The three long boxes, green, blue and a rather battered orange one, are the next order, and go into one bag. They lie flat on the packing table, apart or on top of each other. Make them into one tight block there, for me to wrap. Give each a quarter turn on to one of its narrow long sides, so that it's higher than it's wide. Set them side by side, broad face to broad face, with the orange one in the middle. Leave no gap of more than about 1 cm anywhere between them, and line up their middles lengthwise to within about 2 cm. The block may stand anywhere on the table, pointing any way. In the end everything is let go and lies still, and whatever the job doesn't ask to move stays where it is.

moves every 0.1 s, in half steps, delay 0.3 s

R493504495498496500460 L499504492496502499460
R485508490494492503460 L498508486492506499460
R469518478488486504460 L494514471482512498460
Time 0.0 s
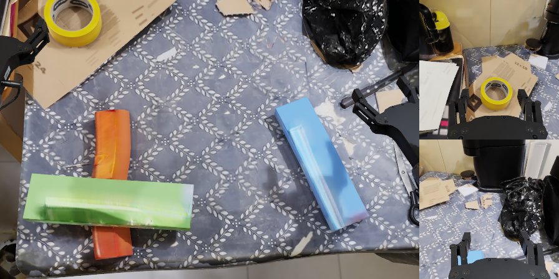C570 R579664331471528592595500530073e581687204 L441662354511527596599501488073e433689224

R456526470482480504460 L492520459473516496460
R447530465480474505471 L488514455471516496471
R447530463481474507489 L488516453471516496488
R449536463479474507500 L481520452469516498500
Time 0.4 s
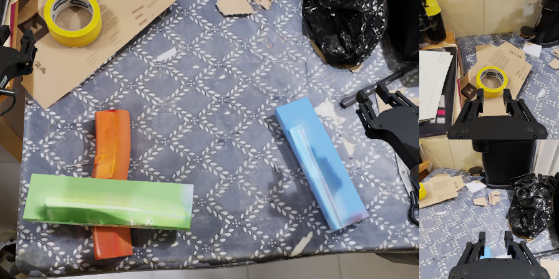C570 R574666328464532588593504537021e584686204 L441667349518538591598497482021e427687224

R447536463478474505500 L482532442464520499500e325390477
R447534463478474505500 L475540437458522500500e341376477
R446534461479474507500 L471540435456522500500e366370482
R449532463479474507500e541476505 L468534442460520501500e399378487
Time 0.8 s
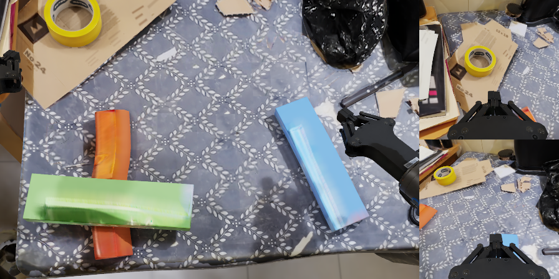C570 R563671321446541574584513553000e590683203 L441669341531551580595487471000e407678223

R447530465481474507500e542474510 L473530451468518500500
R449532465480474505500 L483528452469518498500
R447528465480472505500 L485528450467518496500e456400504
R447522467481474507500 L483526450467518498500e465398511
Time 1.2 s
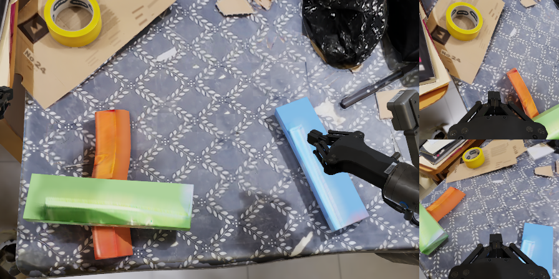C570 R551677313432547556571526565000e597679204 L438676328544570556589475461000e384655221

R447522467481474507500 L479526452467516498500
R447524467481474507500e535472534 L482524454467516498500
R447524467481474507500e535468538 L484524454467518496500
R449528467482474504500 L483522452467518496500
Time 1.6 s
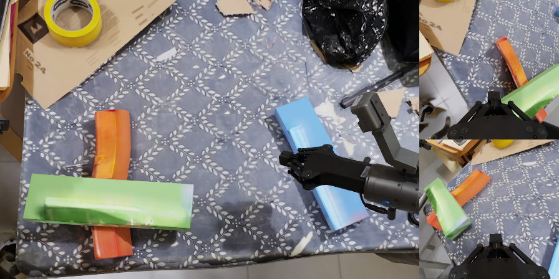C570 R540683305421550534556539573000e603675208 L436682316554579531581462456000e376637222

R447524467482472504500 L481522450467518496500
R452520470482476504500 L484520456469518498500
R461518477486480504500e516476542 L489516465475514497500
R467514482488484504500e519474538 L493512475482512498500
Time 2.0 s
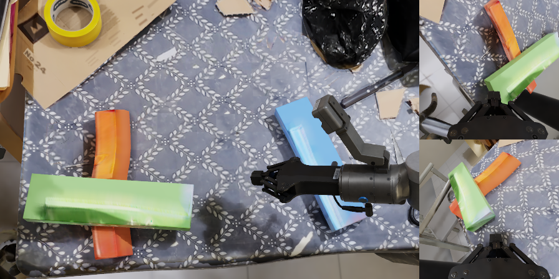C570 R529688297414549511539552576000e608670215 L434688306559581504574448456000e375625227

R485512492494492499500 L494508487490506499500
R485506494496492501500 L499506490492504499500
R485504492496492503500 L498506486490506497500
R483504494496492503500e511480523 L498506486490506497500e509476521
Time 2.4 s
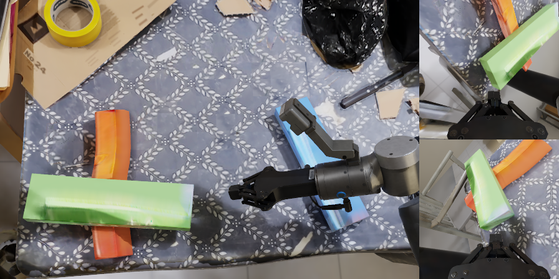C570 R521692292412547495528560575000e610667223 L432691298560579485568440458000e377621233

R487504496496494503500e515476524 L496506488492504499500e509472519
R493508495496494501500 L493506491494504501500
R489506495496494501500 L497504492494504499500
R487502496498494500500 L497504490494504501500
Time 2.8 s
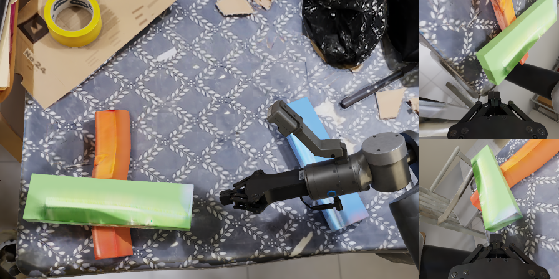C570 R518693290412545488523563574000e611666226 L432692295561576477566436460000e378619236

R489500495498494500500e507484519 L499504492494504499500
R494500499e508484515 L499502496e508480513
R501502504 Le505480509
R501500504 L494500501
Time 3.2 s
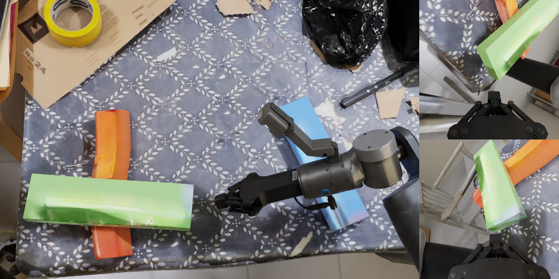C570 R516694288412545484520565573000e611665229 L431693293560575472565434461000e379617238

R501498506
R501498504
hold
hold
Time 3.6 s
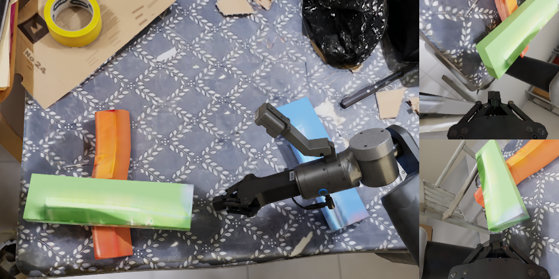C570 R515695288412544482518566573000e612663231 L431694293560574470564433462000e380614240

hold
R498510502 L502510502
R496520503 L502522502
R492542501 L504542497
R490552501 L505552495
R492548497e493502511 L503550495e511500519
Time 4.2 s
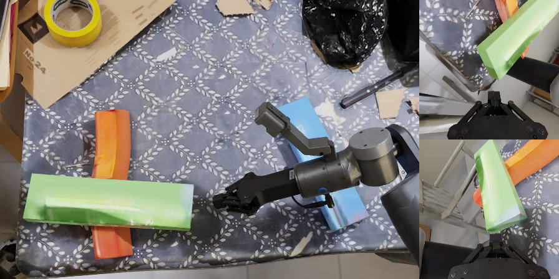C570 R515696288412545483519565573000e612663231 L431695293560574471564433462000e380615241

R485536496e494502513 L512536496e511494519
R482526500 L512526496
R480518503 L516516496
R484514502 L515516494498500500500
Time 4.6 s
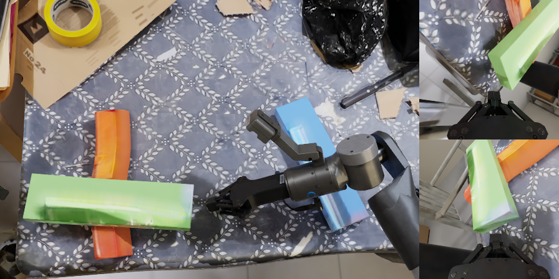C570 R513704289412544483518565573000e610665232 L433704293561574471563433462000e381617243

R488512502 L514512496
R488506502 L513506494
R488502502 L515502494
R486500500 L516502496e503490506
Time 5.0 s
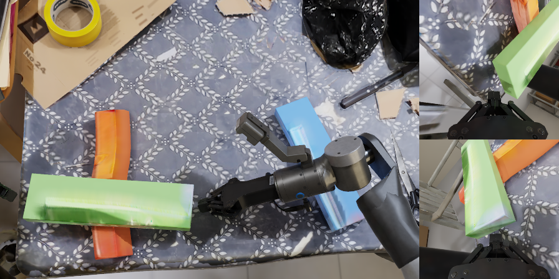C570 R510708289412545482519566573000e608666234 L435707293560575471564433462000e382617245

R486500500 L516502496e505490505
R490500499 L508500497
R494500499 L506498497
R495500497 L506498497
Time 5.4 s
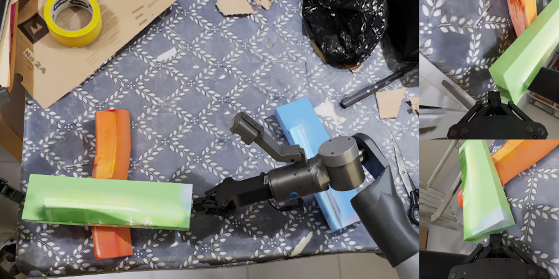C570 R507709290412545483519565573000e606667234 L438708293560574471564433463000e383617246

R495498497 L506498497
R495498497e501494508 L506498497
R497498496e503494508 L506498497
L506498497
L506498497
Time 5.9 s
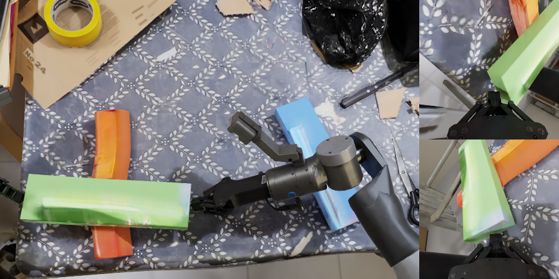C570 R507709290412545483519565573000e606667235 L438708293560575471565434462000e383616246

L506498497
R496484499504496499500 L508482497504502497500
R494470499508496499500 L510468499508502497500
R491440509520496497500 L517442508519506493500
R493422519527494494500 L526424515529510490500
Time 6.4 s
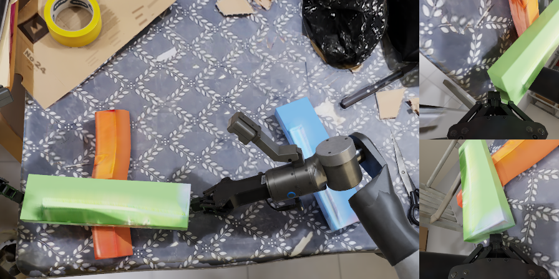C570 R507709290412545483519565573000e607667235 L438708293560575471565434462000e383616246

R501426534533490493500 L532426530535512487500
R506440542535490491500 L537438537534512485500
R511456549535490491500 L540456543535512487500
R511468553535488493500 L541470547535512489500
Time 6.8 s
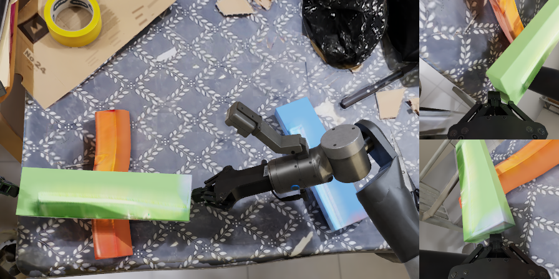C570 R507699293416552487520553582000e609663237 L439699295560578480562440450000e379614239

R514480559533488493500 L543478547535512489500
R514488561531488494500 L545486546533512491500
R505490536520492497500 L534490526519508493500
R505490536520494497500 L534492526520510495500
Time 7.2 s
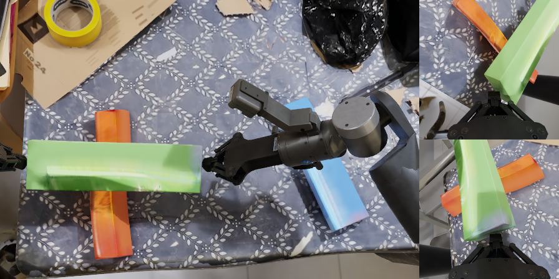C570 R512693306421562497519528594000e610658243 L443692306563578497556452432000e378613237

R509492551530492496500 L540492541527512494500
R505490536520494497500 L534492528520508495500
R503490534520492497500 L530494530520508497500
R507492552528490496500 L538492543530510496500
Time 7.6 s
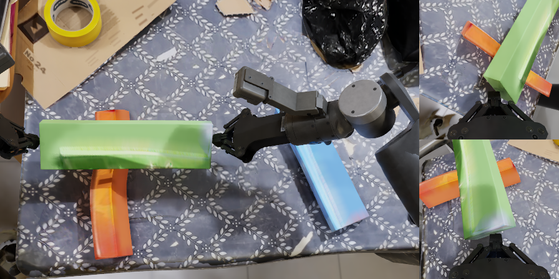C570 R515693315424565504516512598000e610655246 L447692313564576507552463423000e379614238

R503490536520494497500 L532492530520508495500
R501490536520494497500 L530494528520508497500
R507490552530492496500 L536492546530510500500
R503492536520496499500 L532492530520508499500
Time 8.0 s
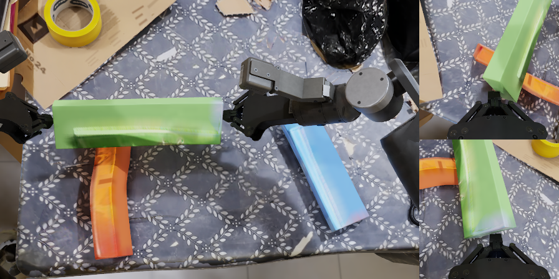C570 R520692327428568515513491599000e609653249 L452691323566573518548479415000e380614241

R503492536520496499500 L532492530520508499500
R507492552530494498500 L536492546530510500500e511518519
R501492536520496499500 L532492530520510499500e508518515
R501494536520496499500 L532494530520508499500
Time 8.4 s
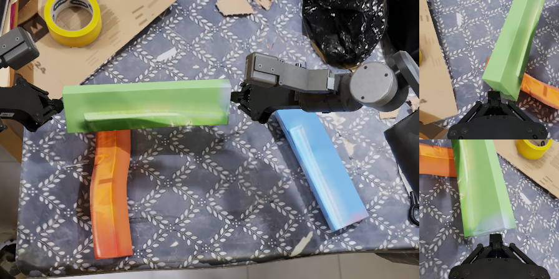C570 R524692336430567525510475596000e608652251 L455691331565570527545493411000e382615244

R505492554532494498500 L536492546531510502500
R503494536520496499500 L532494530520508501500
R501500534520498499500 L530500530521508503500
R505504550532496498500 L534504544531510506500
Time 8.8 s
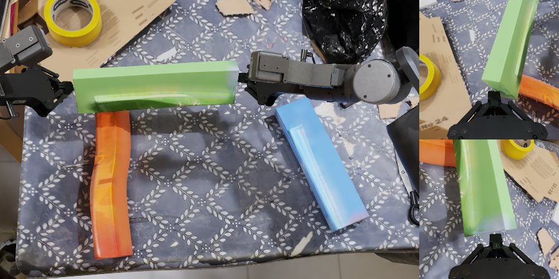C570 R527691345432565534508460591000e608652251 L458690338565567536541508409000e383618246

R506524548536498499500 L538520541533512506500
R503540534530500500500 L533532532531510504500
R495542509514498500500 L524528517519508504500
R490540497508498501500 L519528506510506503500
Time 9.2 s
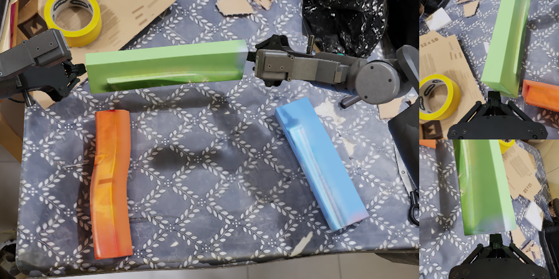C570 R531691358434556550505438578000e607653252 L463691349564561547535531412000e386620251

R487538496510498503500 L517526504512506500500
R485544490506496501500 L516530498510506501500
R484536488504496501500 L514524498508506501500
R485528490505498503500 L514516498506504501500
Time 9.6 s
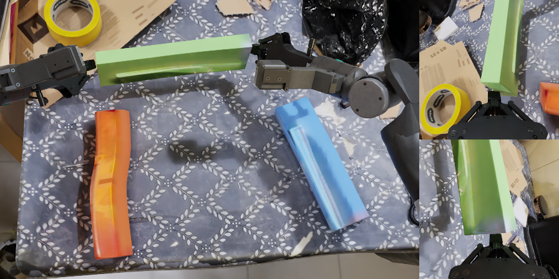C570 R534697364436549558506427568000e605656251 L465697353564556552531544416000e389623255

R484526488502498502500 L514514498504504499500e504518501
R484524488502496502500 L516512498504504499500e504520501
R485522490502496502500 L516510498506504499500
R486524488502498502500 L516508500506504499500
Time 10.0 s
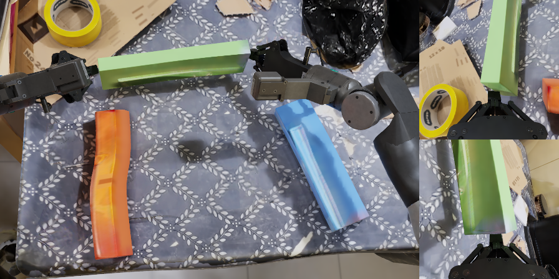C570 R534702364436547561506424564000e605658250 L465702353564555554528549417000e390626256

R484522488 L514506500504504499500
R484516486 L514502498
R484510486 L514496496
R484508486 L514496496
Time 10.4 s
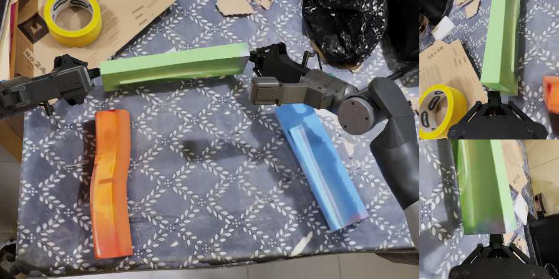C570 R534704365437545563506422562000e604659250 L466705354564554555527551419000e391629256

R484508486 L514496496
R484508486 L514496496
R484508486 L514496496
R484508486 L514496496
R484508486 L514494496
R484510486 L514498496
R484514486496494503500 L514502496499502496500
R484522486494494503500 L514508496495502495500
R482524488492496503500 L514512496493502495500
R483516490494496503500 L514508498
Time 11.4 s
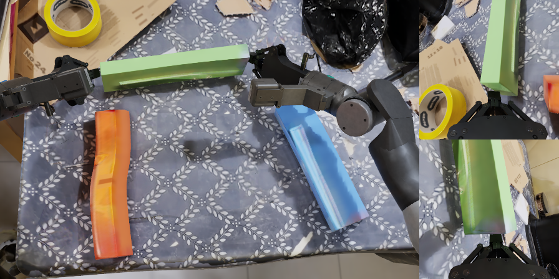C570 R534706365437545563505422562000e604659250 L466706354564554555527551419000e391629256

R485512492496496503500 L514506498500502498500
R485510494497496505500 L516506498500502498500
R483510494499496504500 L514508498499500496500
R483508494 L514510498
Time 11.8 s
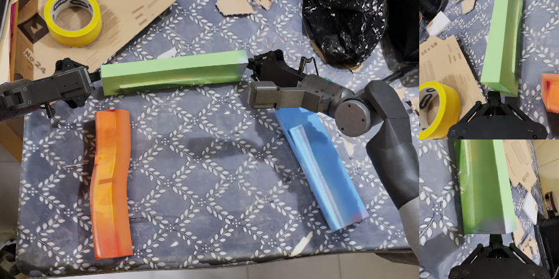C570 R534710364436548560505424565000e602660250 L466709354564555554528548417000e392630257

R483504494 L514504496
R485502492 L516498496
R485502492 L516496496
R485502492 L516496496
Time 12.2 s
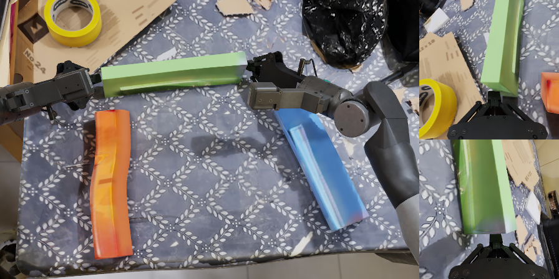C570 R534712364436548560506425566000e601661251 L466711354564555554530547417000e393631257

R485502492 L516496496
R485502492 L516496496
R485502492 L516496496
R485502492 L516496496
R489502493 L512498496
R491502495 L508498497
R508494499500498500500 L492494497500500500500
R523488503500500500500 L477488497
R528460500494504501500 L472476490497502505500
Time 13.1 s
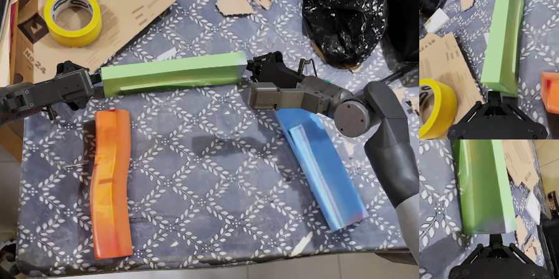C570 R534712364435547560506425566000e602661251 L466711354564554554530547417000e393631257

R531438494488506500500 L472470484493502507500
R524434495492504499500 L480468485495502507500
R519442477481506496500 L481476464487506512500
R518450457469508496500 L480482442480510519500
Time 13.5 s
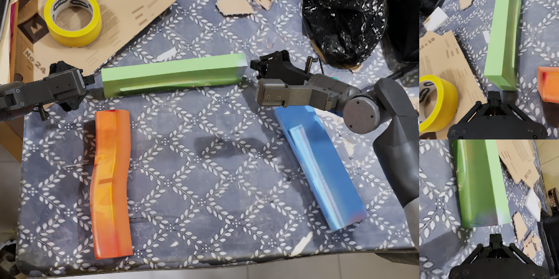C570 R537708363436550558506428569000e604659250 L462709352564557552528546416000e390629255

R509460475484504498500 L487484465489506512500
R509480477486504498500 L489490467491504509500
R511494464478506499500 L486502454488506514500
R512486468480506499500 L486498457487506512500e485494480
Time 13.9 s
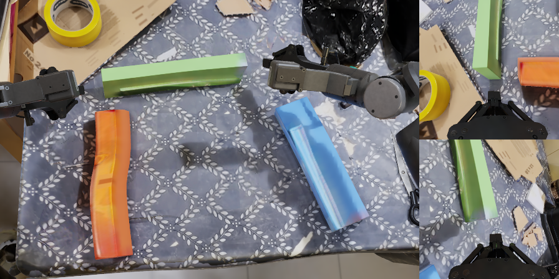C570 R541698358439560552508439579000e609653248 L460704344561567543520539410000e387623251

R508490485490504499500 L491498479493502507500e492502487
R509494489492504499500 L492500483495502505500
R510500483490504497500 L491504475493504507500
R508498483490504499500 L489502477495502507500
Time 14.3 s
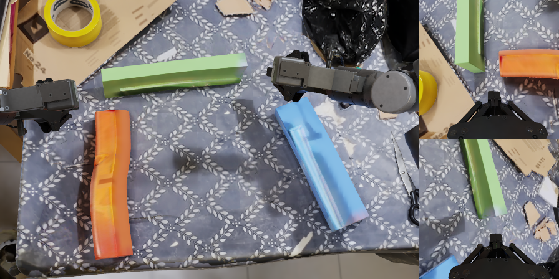C570 R542696351441567546511450586000e612651248 L458704336557574535514533407000e385621249

R506498487492502499500 L492500483497502505500
R507498491494502499500 L492502485497502505500
R507498491494504499500e499504496 L492502487497500505500
R507500489494502499500 L492502485495500505500
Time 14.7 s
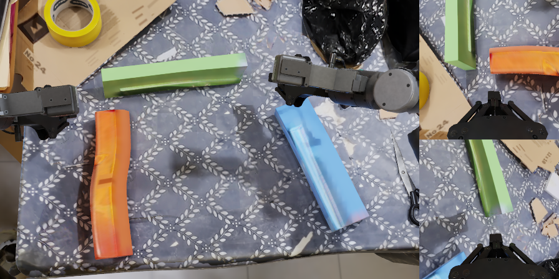C570 R542696348443570543512456589000e612650247 L457704332555578531511530405000e384620247

R504506485492502501500 L492502485495502505500
R506512485492502499500 L493502491
R505510491 L492502497
R505508495 L494502501
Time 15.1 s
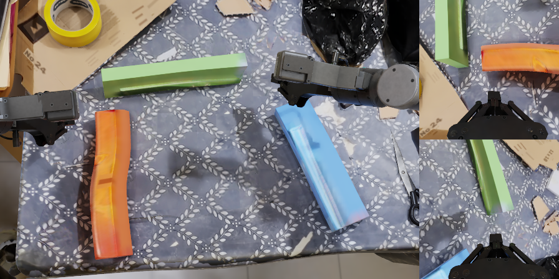C570 R543695347444572540513460591000e612650247 L456704328553580527509526404000e383619247

R505508495 L494500501
R503508495 L494500501
R503508495 L494502501
R504508497 L496502501
R504506497
R502504498
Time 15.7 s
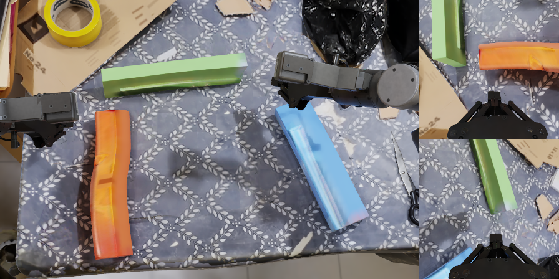C570 R543695346444573539513461591000e613650247 L456704327553581526508526404000e383619246

R502504498
hold
hold
hold
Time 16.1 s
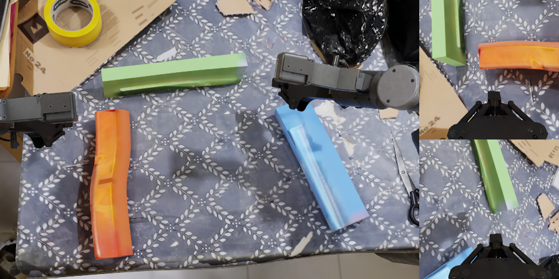C570 R544696345444573539513462591000e613650247 L456704327553581526508526404000e383619246

hold
R501500494496502501500 L502510500
R502500488492502499500 L504522501
R504500481488502500500 L514544500
R504496483488504500500 L522558501
R504492485488504498500 L538542499498504500500
